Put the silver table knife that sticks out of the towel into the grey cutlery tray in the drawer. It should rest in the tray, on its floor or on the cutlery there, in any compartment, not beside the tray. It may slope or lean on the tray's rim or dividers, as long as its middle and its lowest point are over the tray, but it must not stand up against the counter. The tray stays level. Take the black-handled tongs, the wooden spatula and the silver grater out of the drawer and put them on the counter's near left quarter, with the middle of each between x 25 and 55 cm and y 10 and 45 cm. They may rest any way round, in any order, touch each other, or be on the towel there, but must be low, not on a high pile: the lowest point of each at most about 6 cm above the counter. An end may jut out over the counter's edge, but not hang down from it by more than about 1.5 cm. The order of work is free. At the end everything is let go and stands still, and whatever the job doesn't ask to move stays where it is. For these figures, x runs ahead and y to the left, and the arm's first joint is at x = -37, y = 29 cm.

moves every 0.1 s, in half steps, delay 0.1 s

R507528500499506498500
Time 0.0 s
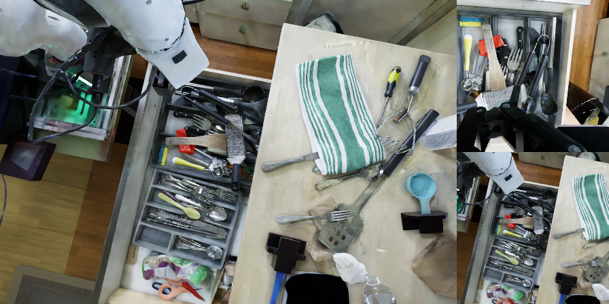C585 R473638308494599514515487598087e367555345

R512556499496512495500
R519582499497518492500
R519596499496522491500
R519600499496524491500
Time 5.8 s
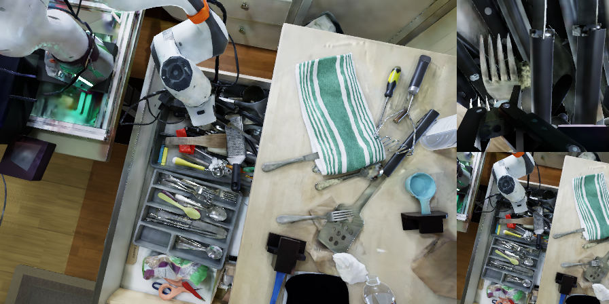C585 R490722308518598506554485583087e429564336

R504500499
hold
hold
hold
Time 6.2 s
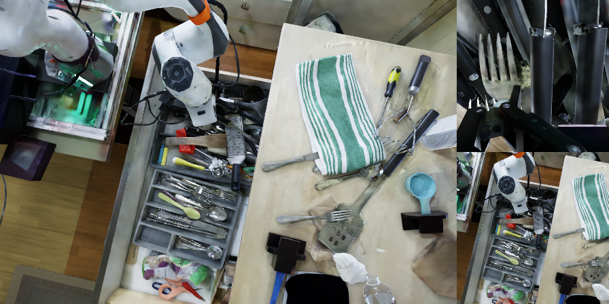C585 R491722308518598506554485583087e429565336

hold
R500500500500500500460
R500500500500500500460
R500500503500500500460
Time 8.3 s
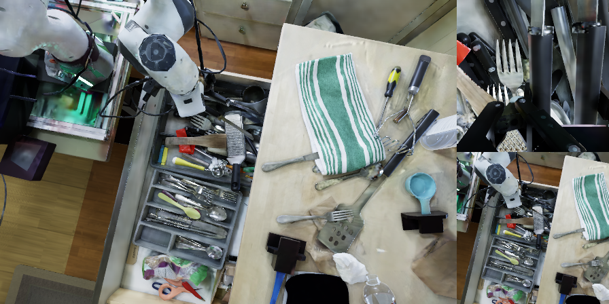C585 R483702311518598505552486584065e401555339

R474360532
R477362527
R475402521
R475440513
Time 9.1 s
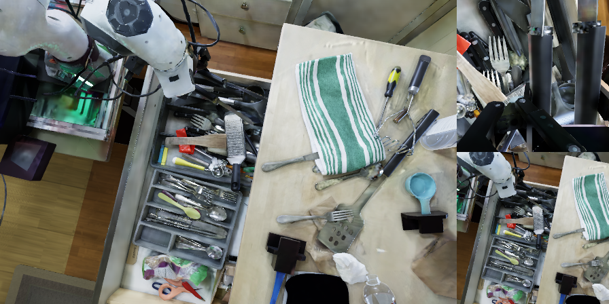C585 R481681315519598506553484583065e376554346

R491492502
R496492501
R498494501
hold
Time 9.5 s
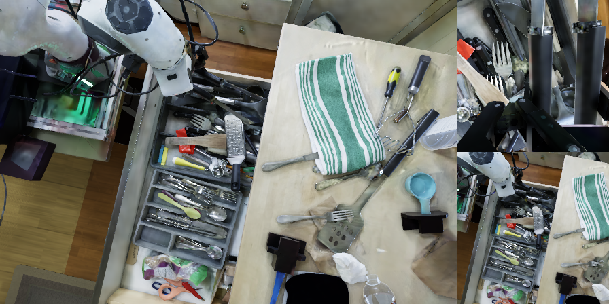C585 R480680316518598506554485583065e374554346

hold
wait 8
R518480504
R533458508
R568436512502496499490
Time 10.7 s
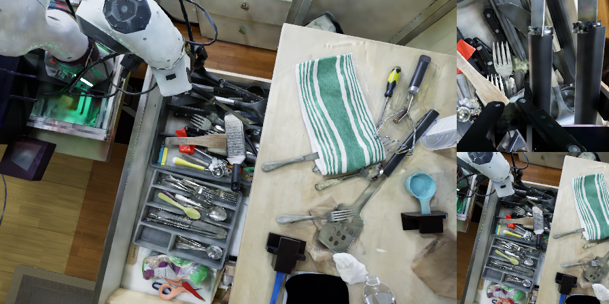C585 R480679316518598506553485583065e374554346

R597420518502496499490
R612434517501496502490
R618460515
R618486512504498505490
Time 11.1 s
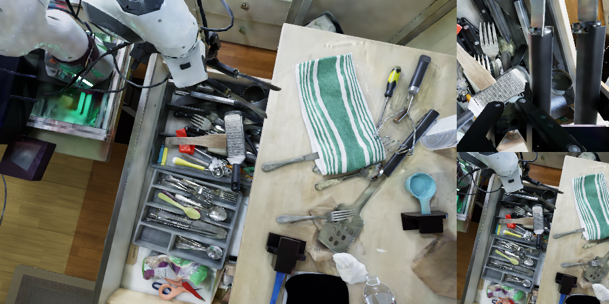C585 R493667318520598507551483584065e378553345

R619506510505498506490
R621512510505498506490
R623514512506498505490
R597512513505498504490
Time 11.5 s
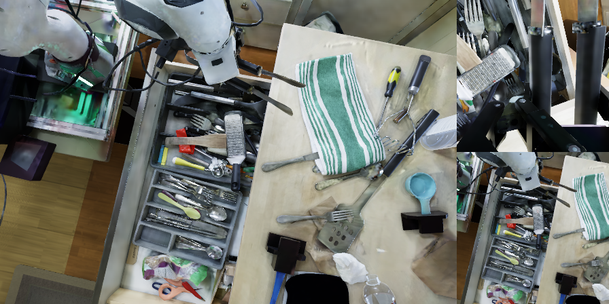C585 R507667317519598507549485586065e390553343

R596512516507498502490
R600510518507498502490
R611506520507498502490
R590508521507500502490
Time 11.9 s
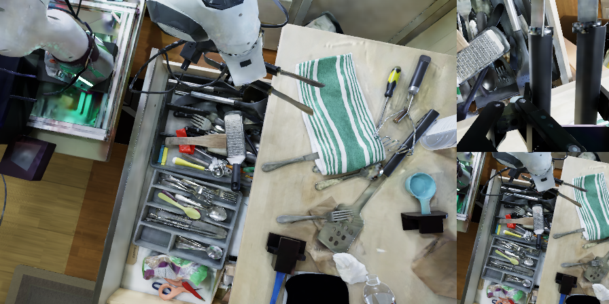C585 R518667317518598507548485587065e401554341

R595510522508500501490
R601512523510500503490
R613510522510498503490
R593510521508500501490
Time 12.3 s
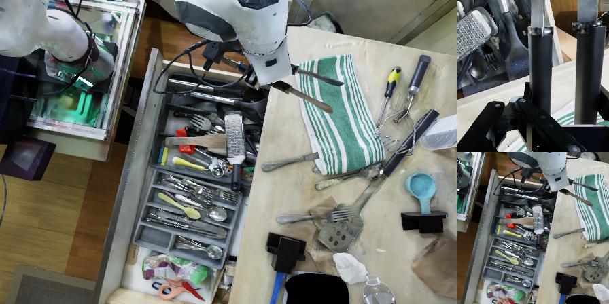C585 R529667317518598508547485587065e411556339

R598514522508500501490
R601514523508500501490
R612512524508498501490
R592512524508500501490
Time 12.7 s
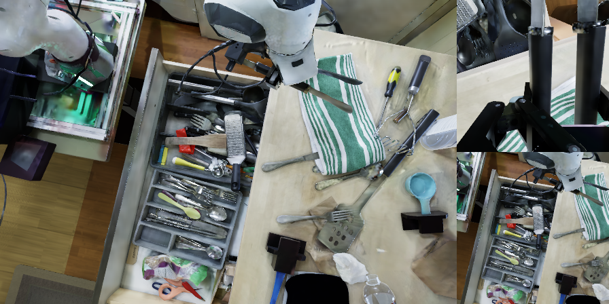C585 R540666318517598508546485588065e420560338

R595522525510500503490
R599532524510498503490
R605536525510498503490
R589532524510500500490
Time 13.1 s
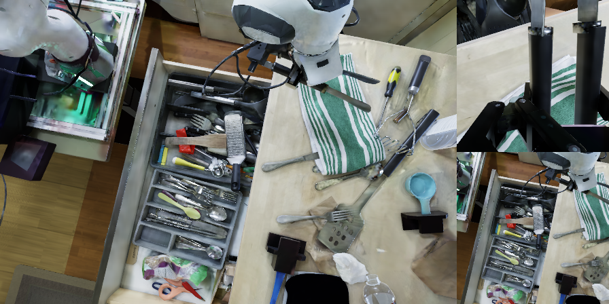C585 R551668318516598509545485588065e429564337

R575542524510500500490
R559548523510500500490
R552550524508500501490
R547546523508500501490
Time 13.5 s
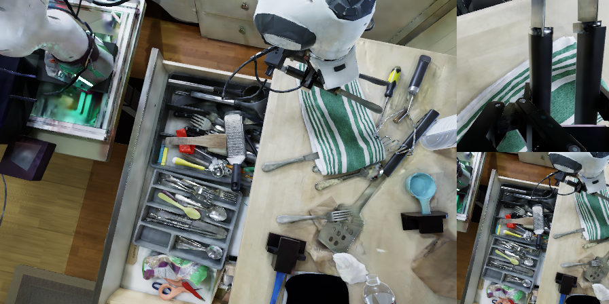C585 R558673318516598509544484588065e437569336

R542540524509502498490
R535530524509502498490
R531528525509502498490
R529528523509502498490
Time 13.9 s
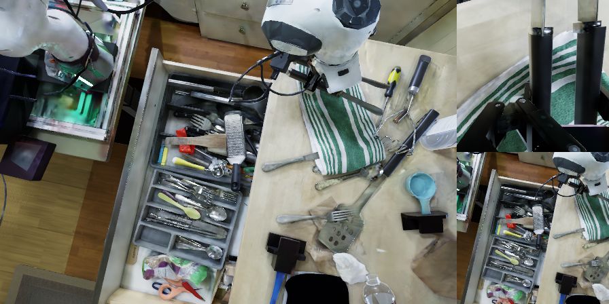C585 R561676318515598510544485588065e440572335

R527530523508502497490
R527532523508502497490
R527532523508502497490
R528526522508502497522
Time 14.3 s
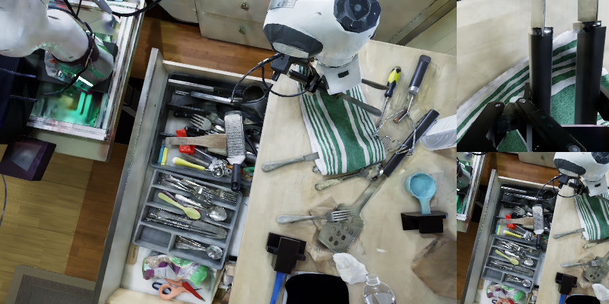C585 R561679318514599510544485588065e441573335

R529522523506502495522
R527520523506502495522
R525518524506502495515
R522520523508502497506
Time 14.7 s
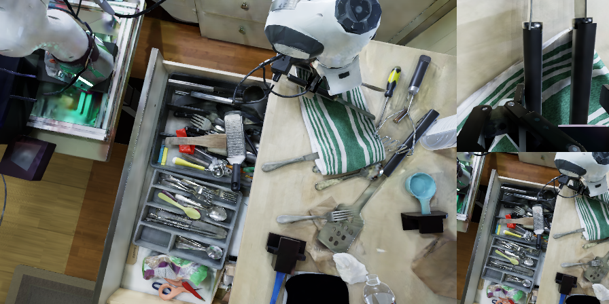C585 R562679318514598510544485588087e442574335

R522522523508502497500
R521522522508502497500
R519522519506500495500
R515516511
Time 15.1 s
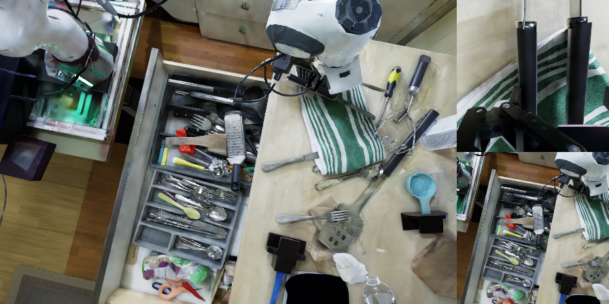C585 R563680320515598512545483588087e443575335

R509510506
R504502502
R502496499
R499494498
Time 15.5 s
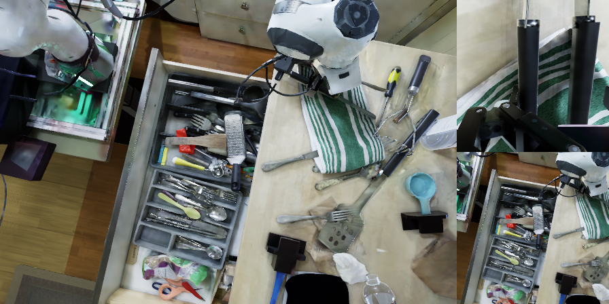C585 R565682321516598513545481587087e444576335

R498494497
R496496498
R496498498
R494498499
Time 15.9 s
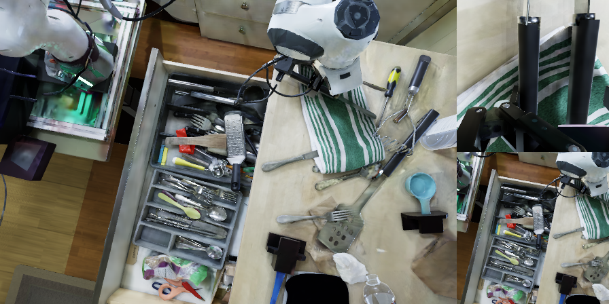C585 R565682321517598513544481588087e444576335

R496498501
R496498501
R496498501
R496470501
R496444501
R490406490495492504495
R483378477492482506495
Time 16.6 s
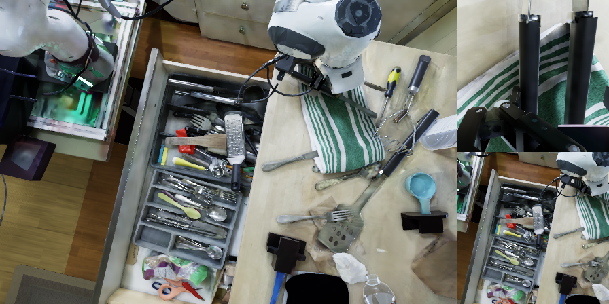C585 R566677321518597513543480588087e442575335

R471404447489474508488
R462442421487470509493
R455484402485468511494
R463506423488476511500
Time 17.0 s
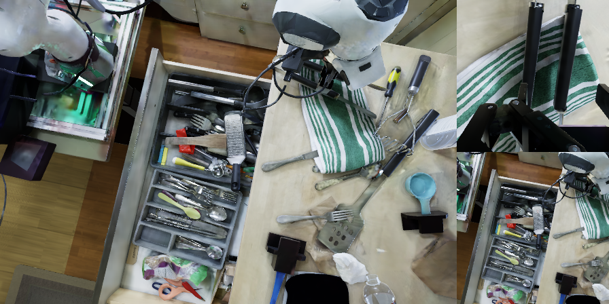C585 R563664313516598512531483594075e439572333

R464516424488476511493
R467518425488474511493
R466520413485470511494
R472518429487478509500
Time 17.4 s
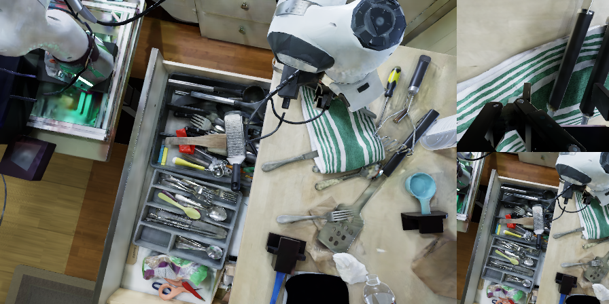C585 R558665302513599510519488597068e438572330

R473518423488476511492
R471518420488474511493
R470520408488470511494
R477516425490478510500
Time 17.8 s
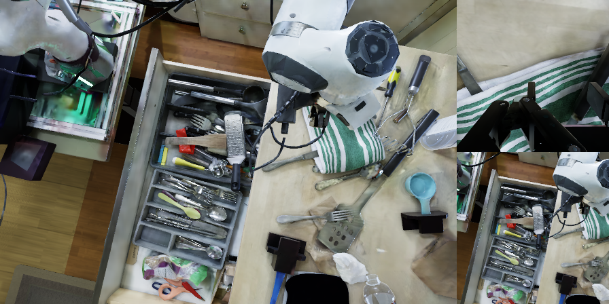C585 R554667292510599508506492599060e438573327

R475518422488476511492
R474518417489474513492
R470520408488470514495
R477516425491478512500
